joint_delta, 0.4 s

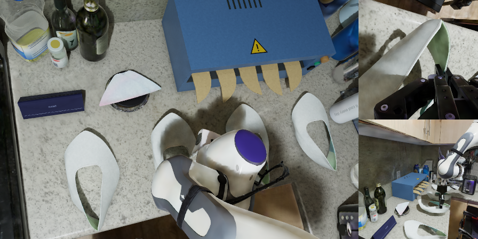R joints -9 1 7 -156 22 148 -48, 369 21 93, -11 21 -97, -42 88 23, 5. Camera 301 203 953, 27 -23 -94, -6 -97 22

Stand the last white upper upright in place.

R498539498498492546469495
